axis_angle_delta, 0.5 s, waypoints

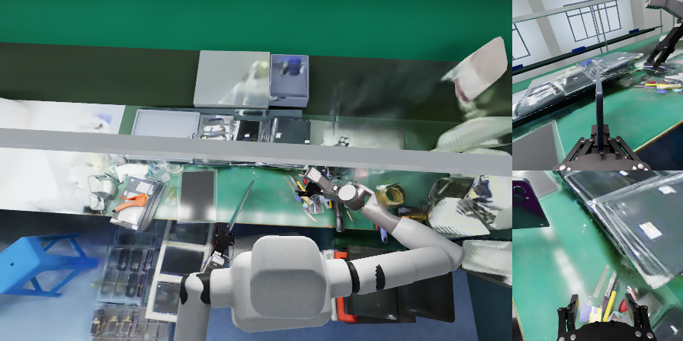R 370 -163 114, 43 55 -72, 79 -61 0, 69. L 209 164 130, 88 -48 -1, -47 -85 -24, 7. Camera 59 50 1258, 33 -1 -95, -8 -100 -2

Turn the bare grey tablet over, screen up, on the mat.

right position: 0.0 0.0 0.0; rotation: -0.37 -0.05 0.93 0.1; gripper: 7.0
left position: 0.7 0.7 -4.1; rotation: 0.88 -0.47 0.06 39.4; gripper: 0.0
